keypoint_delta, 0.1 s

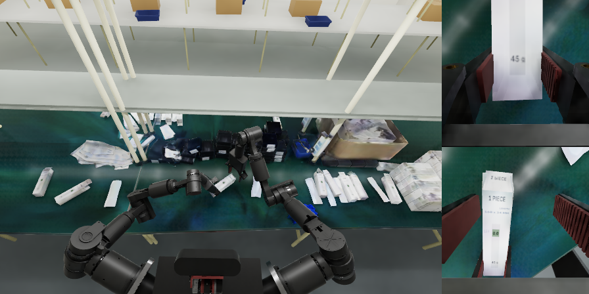R 113 1067 630, 0 100 3, 71 2 -70, 76. L 2 1138 575, 29 93 24, 64 0 -77, 39. Camera 1248, 2 78 62, 100 -3 0

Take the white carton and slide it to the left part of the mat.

R550522502490499505525500526 L455503506495500506506500493
